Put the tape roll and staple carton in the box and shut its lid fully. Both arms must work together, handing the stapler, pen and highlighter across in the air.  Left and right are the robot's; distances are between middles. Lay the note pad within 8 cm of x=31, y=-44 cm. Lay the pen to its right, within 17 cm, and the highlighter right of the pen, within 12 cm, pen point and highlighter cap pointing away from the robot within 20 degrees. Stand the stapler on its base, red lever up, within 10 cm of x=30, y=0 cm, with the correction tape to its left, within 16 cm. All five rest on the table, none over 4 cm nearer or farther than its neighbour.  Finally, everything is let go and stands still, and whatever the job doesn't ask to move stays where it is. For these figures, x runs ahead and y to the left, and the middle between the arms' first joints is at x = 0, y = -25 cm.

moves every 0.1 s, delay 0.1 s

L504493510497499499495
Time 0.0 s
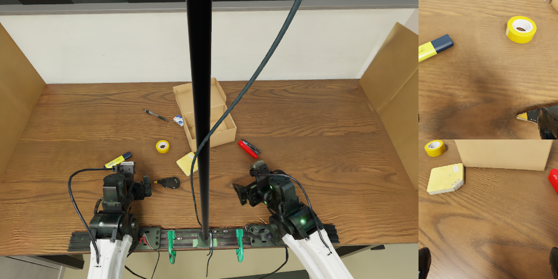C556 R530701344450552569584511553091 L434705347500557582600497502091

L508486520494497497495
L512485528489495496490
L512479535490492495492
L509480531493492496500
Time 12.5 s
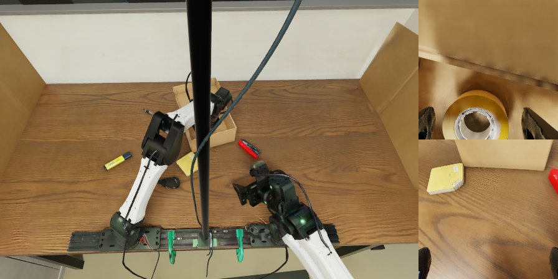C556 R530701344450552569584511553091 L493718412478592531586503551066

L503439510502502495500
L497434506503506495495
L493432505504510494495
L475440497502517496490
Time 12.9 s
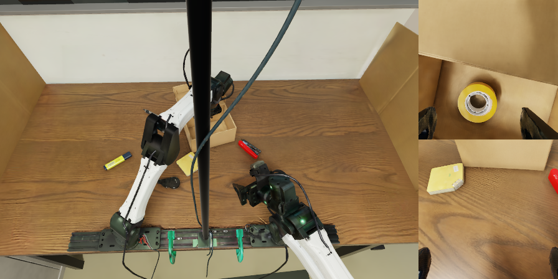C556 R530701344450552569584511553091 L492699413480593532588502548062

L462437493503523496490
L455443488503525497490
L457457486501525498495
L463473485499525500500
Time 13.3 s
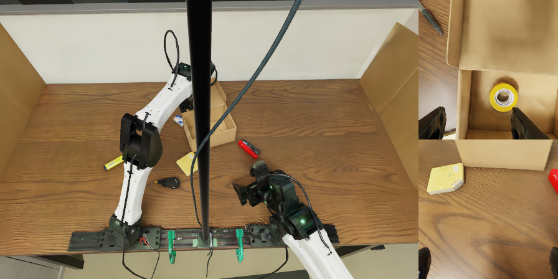C556 R530701344450552569584511553091 L480683411488591538594498534049

L478487489498520500500
L478488488499520499500
L474486487500520498500
L465482484501521498500
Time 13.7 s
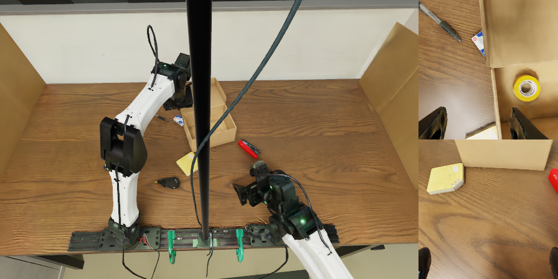C556 R530701344450552569584511553091 L470680407493592538598500518049

L474481489502518497500
L476484488502519498500
L475490486502521498500
L469492483501522498500
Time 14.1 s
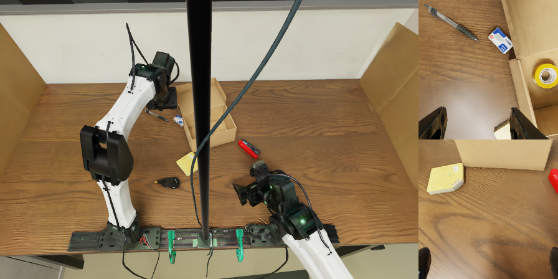C556 R530701344450552569584511553091 L457676402499592539600500502049

L466491483502523498500
L468492483503524497500
L473495484503523497500
L474499483503524497500
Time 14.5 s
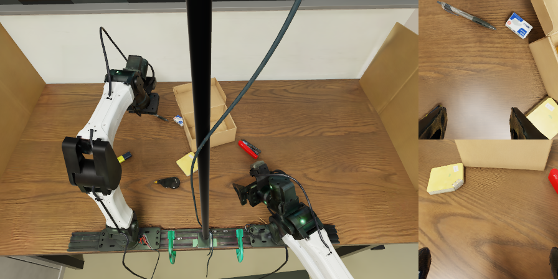C556 R530701344450552569584511553091 L444676397504592538599500488049

L474501483504525497500
L479501485504522497500
L479503486505523498500
L479505486505524497500
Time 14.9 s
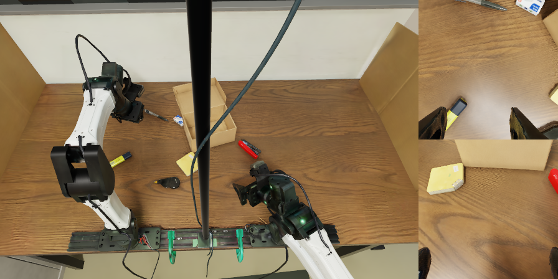C556 R530701344450552569584511553091 L432678391511593536595500470049

L483504488505520497500
L485509489504520497500
L486514488503521496500
L487513490503518496500
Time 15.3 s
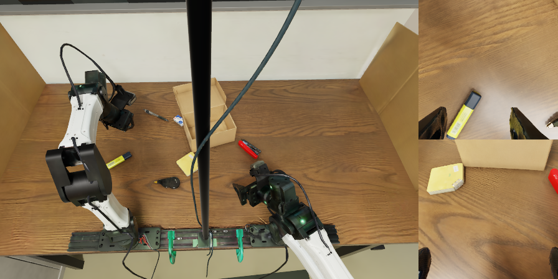C556 R530701344450552569584511553091 L424683387516593533591499458049

L486515490504519496500
L485519489504520496500
L483524488504520496500
L484526489504520496500
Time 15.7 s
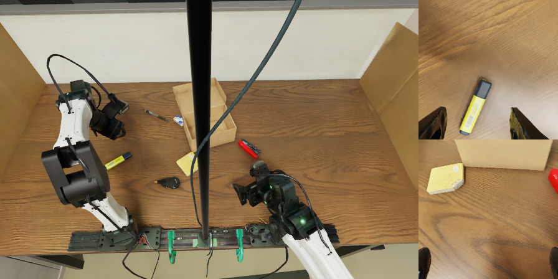C556 R530701344450552569584511553091 L417688382521593531584499446049

L487526490504520496500
L488525491504519497500
L490524492504518497500
L492523493503517498500
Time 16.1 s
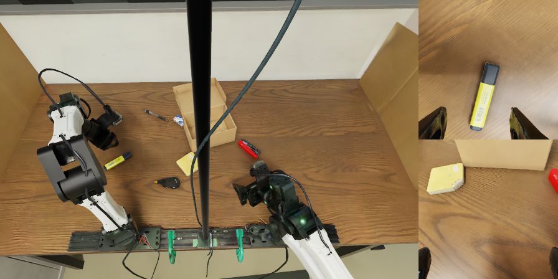C556 R530701344450552569584511553091 L410697378525593527575498434049

L494522494503515497500
L496521495504514497500
L499514497504510496500
L502513499504509496500
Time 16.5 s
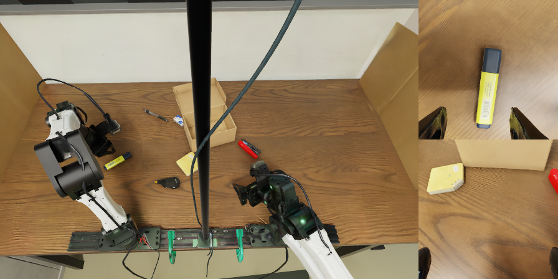C556 R530701344450552569584511553091 L406705375527594522566499425049

L502512500504508496500
L503511500503507495500
L506510501502506495500
L509508503503505495500
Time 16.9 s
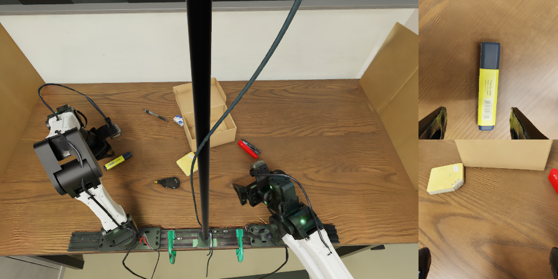C556 R530701344450552569584511553091 L405708374528594521561499421049

L511508504503505495500
L512507503503504495500
L511508503502502494500
L511509503502501494500
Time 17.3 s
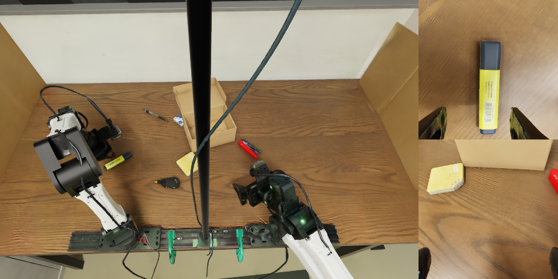C556 R530701344450552569584511553091 L405709375528594521560500420049

L510508503502500494500
L511506502501500494500
L510503503501501494500
L510502503502500494500
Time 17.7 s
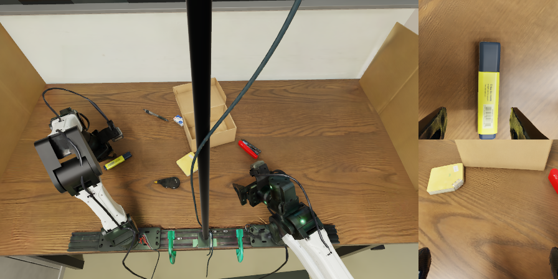C556 R530701344450552569584511553091 L406711375528594521560500420049

L509501503502500494500
L509501503502500494500
L508500502502500495500
L506501501501500496500
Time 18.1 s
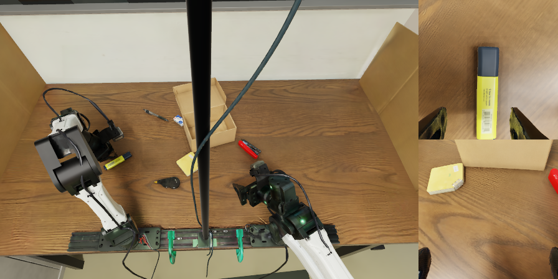C556 R530701344450552569584511553091 L407711375531593522560499420049

L503501501
hold
hold
hold
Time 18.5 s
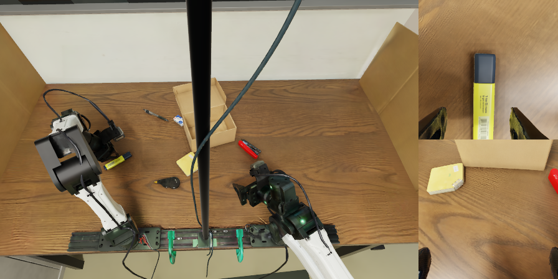C556 R530701344450552569584511553091 L408712375534591523560498420049

hold
R499492501499501505495 L501508500
R498485502497502509495 L503516499
R497478502494503515490 L506524497499501500500
R494471502493502520490 L508528497
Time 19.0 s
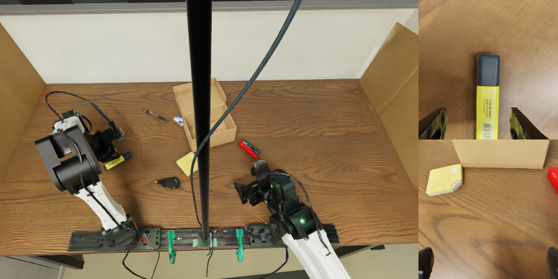C556 R531701344450553569585515550084 L408715376533591524560500420049

R492466502492502524490 L507526498
R489466500491501526490 L506523498
R488466499490500527490 L504518499
R488466499490500528490 L504516499
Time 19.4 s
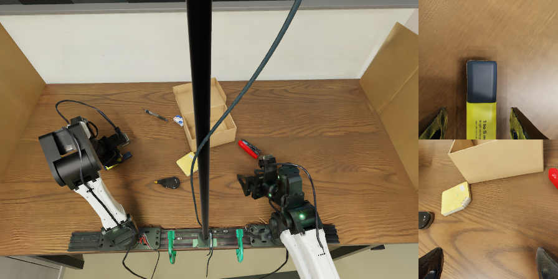C556 R531694346445548568583537541069 L410723376533591524559499419049

R488465500490500528490 L503510499499500500495
R488465500490500528490 L502506498498500500495
R489465500489501528492 L501503498498500501490
R490466500489501527500 L501503498498500501490
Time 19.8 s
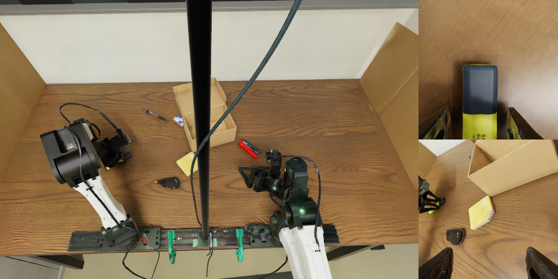C556 R529686348436540566572561533054 L411726377534591524559499419042

R491466500489502527500 L500503497498500501490
R491466501488502527500 L500503497498500501490
R490467501487501527500 L499503497498500501490
R489468500486500527500 L499503497498500501490
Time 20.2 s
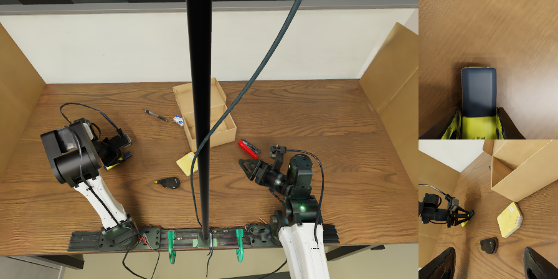C556 R527678349430530564555580523052 L411726377534591524559500419027

R492477502486502525500 L497488502501500502490
R495486504485504522500 L494474506503500503490
R497494504485505518500 L493468510504500504495
R496495505485504518500 L496455515505498501495
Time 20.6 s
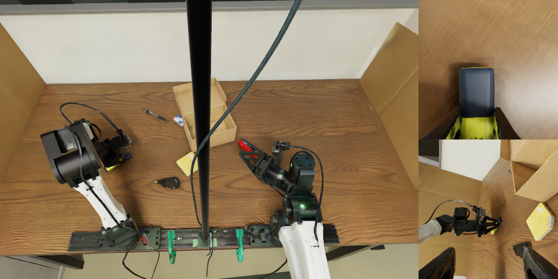C556 R525671350426520564536593512052 L412725375535591520559495419024

R495493507485505519500 L501444517504495498495
R496496507486505517500 L503448516504495497505
R496497508486505517500 L512451517504494494500
R496496510486505518500 L522454514501492490500
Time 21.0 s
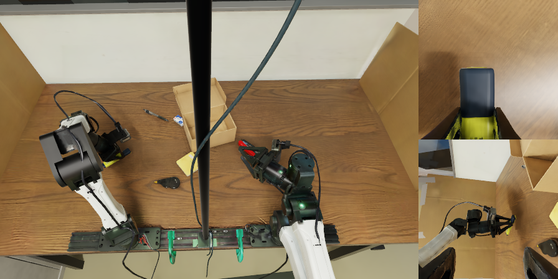C556 R523667351425513564520598503052 L414715375538591516561489422024

R496496510486505517500 L526456513501492489500
R496497510487505516500 L529455515502491488500
R496497510489505514500 L532455514501490487500
R496497510491505512500 L532457513501490487500
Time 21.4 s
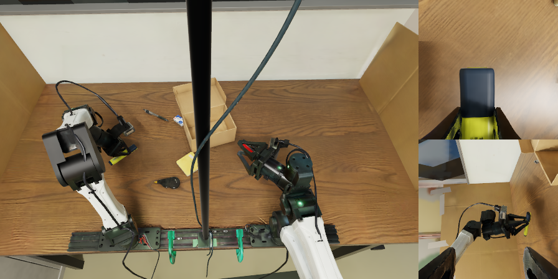C556 R521663353425507565503600494052 L423708374547587511564474428024

R497501510493504509500 L534457513501489486500
R497504510495504505500 L536457512500489485500
R497506508496503503500 L534458512500490486500
R497505507497502501500 L537461508498489485500
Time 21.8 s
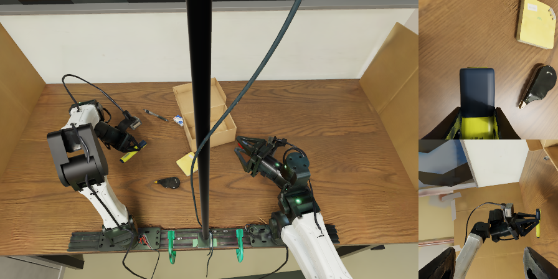C556 R519661355426503567495599489052 L435701375558581508566459437024

R497504507 L539464504496489484500
R497504506 L533468502497490486500
R498502504 L534468502496490485500
R499501502 L537467501495489484500
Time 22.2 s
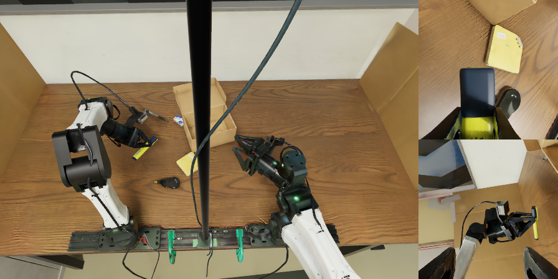C556 R518662357426504567494599487052 L446695375568573507565445447024

L539468501495490484500
L540466501495489483500
L541465500494489482500
L539466499493489482500
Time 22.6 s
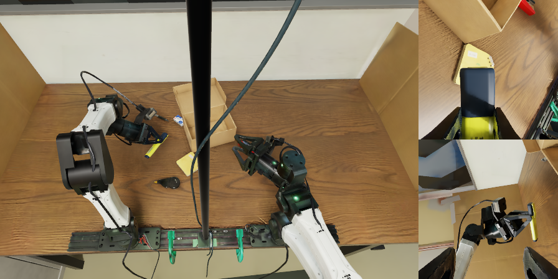C556 R518662357427504568494599487052 L459690376576565508561433457024

L540465497491489481500
L541464497490489481500
L536466495490490482500
L536465494488490482500
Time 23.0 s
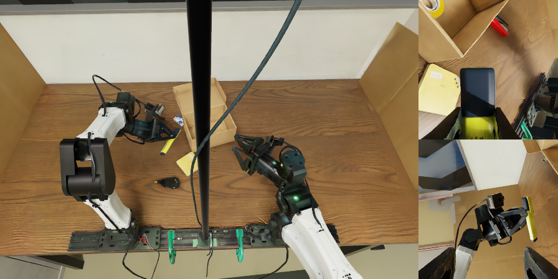C556 R518662357427504568494599487052 L470685376583555511555424465024

L537466493487490481500
L529471492488493484500
L528473491485491485500
L529474497487490486500
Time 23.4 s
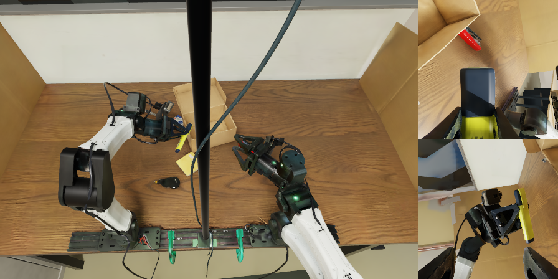C556 R518662357427504568494599487052 L482679377589542516545414475024

L533472495485490485500
L532472493483490485500
L529476494482489486500
L526477496482489487500
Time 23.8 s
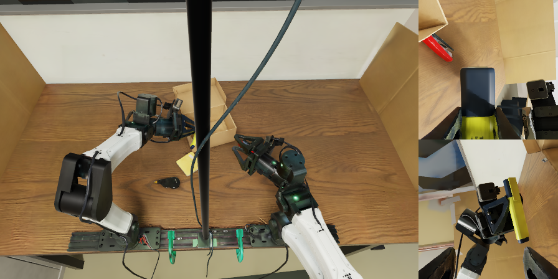C556 R518662357427504568494599487052 L493673377593530519533407483024

L524483499482489488500
L522488503483490490500
L519490503486490491500
L517490505488491492500
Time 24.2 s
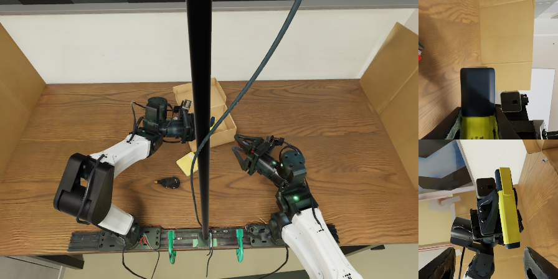C556 R518662357427504568494599487052 L503668376595521522522402498024

L509494505491492494500
L508493505493493495500
L508492505495493495500
L507491504497495496500
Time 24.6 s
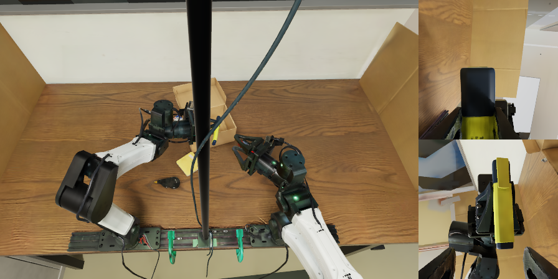C556 R518662357427504568494599487052 L508667376595516525515401508024

L506492504497495496500
L505492505498495496500
L505492504499495497500
L504493503499497497500
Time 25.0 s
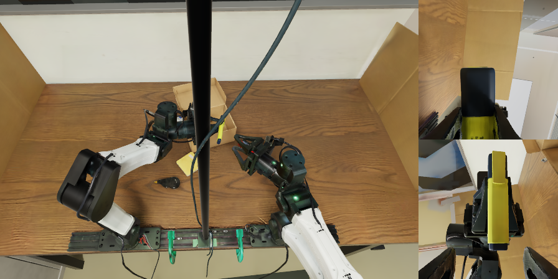C556 R518662357427504568494599487052 L511666376595514526511401512024

L504491501500498497500
L505491500500499497500
L504491500
L501492501502499498500
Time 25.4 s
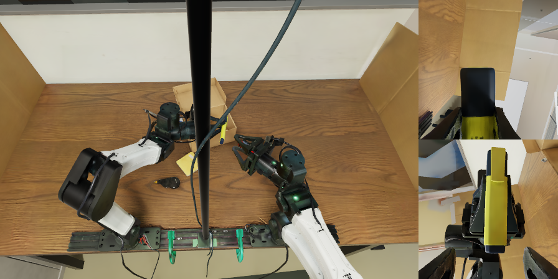C556 R518662357427504568494599487052 L513665375596513526509402515024

L499492503503498498500
L499492503503498499500
L498494503502498499500
L498494503502498499500
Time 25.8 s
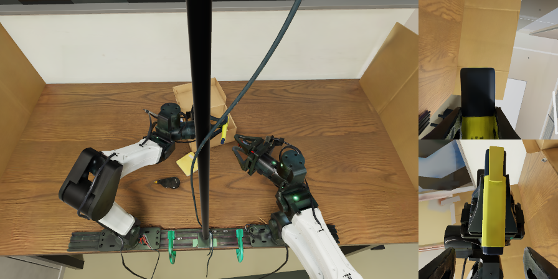C556 R518662357427504568494599487052 L514665375596512526508401515024

L498494502
L499494502
L499494501
L499495500
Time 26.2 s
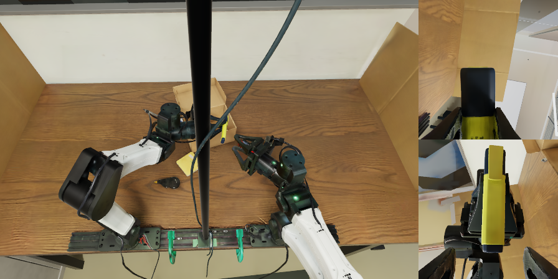C556 R518662357427504568494599487052 L513665376596512527508401515024

L499495500
L499495500
L499496500
L499496500
L500496499
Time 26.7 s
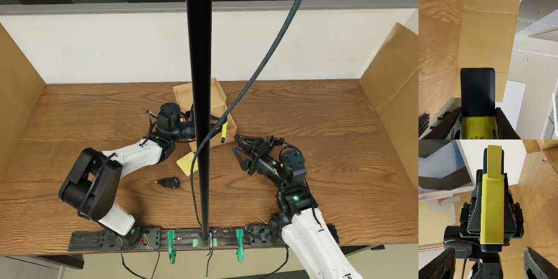C556 R518662357427504568494599487052 L513664376595511528507401514024

L500497499
hold
hold
hold
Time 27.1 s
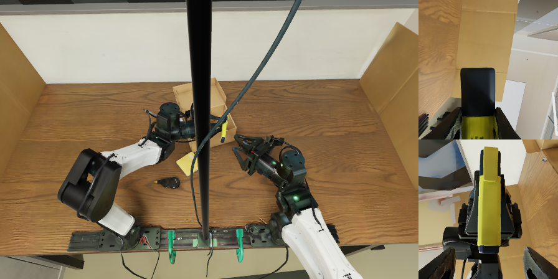C556 R518662357427504568494599487052 L513664376596511528507401513024

hold
R493491506502498501495
R486482512503497502495
R483487516500497502500
R485487516
R491484512502500502500
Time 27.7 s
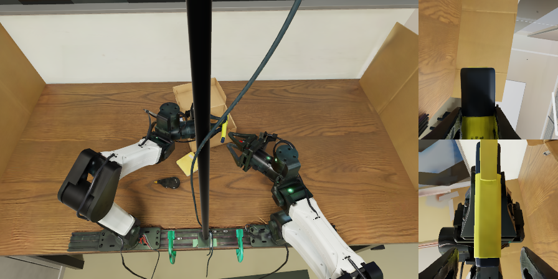C556 R513662360424505564494599486047 L513664376596511528507401513024

R493485510
R494485510503502502500
R494485509503502501500
R498485508503502501500
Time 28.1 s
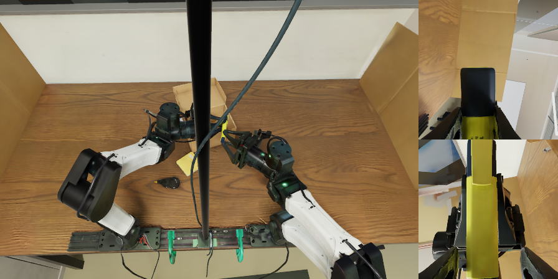C556 R509664363423506563495598483047 L513664376596511528507401513024

R500482506504502502495
R501480505504502502495
R501483504503502502490
R501486503503502501490
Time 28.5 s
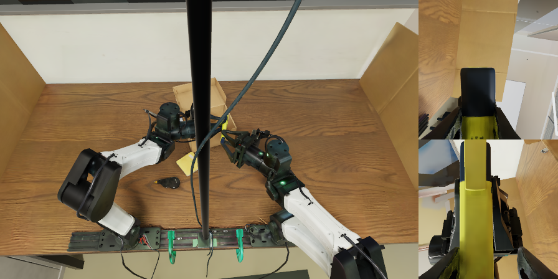C556 R509664364423506564494598483039 L513664376596511528507401513024

R501490502502501501490
R501494501501501500490
R501495501501501500490
R501496501500501500490
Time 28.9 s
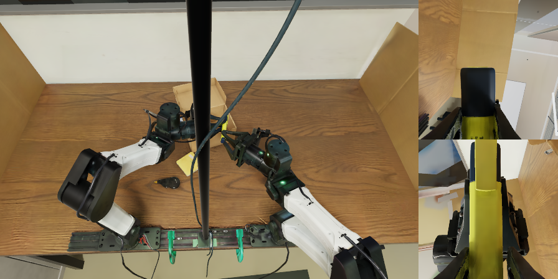C556 R509663364423505564494599485026 L513664376595511528507401514024

R501498501500501500490
R501498501500501500495
R501498501499501500495
R501498501499501500495
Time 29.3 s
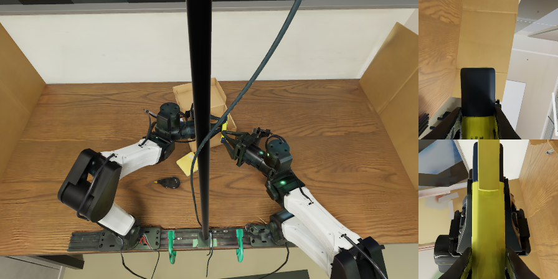C556 R509663364424505564493599485023 L513664376595511528507401514024

R501498501500501500505
R501498501
R501498501
R501498501
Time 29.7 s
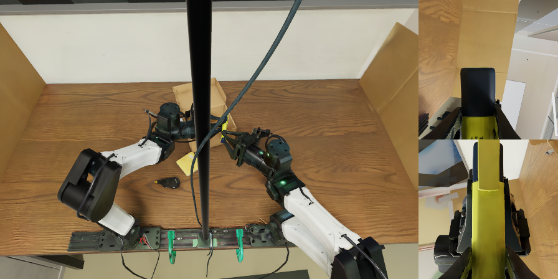C556 R509663364424505564494599485023 L513664375596511528507401514024

R500498501
R500498501
R500498501
hold
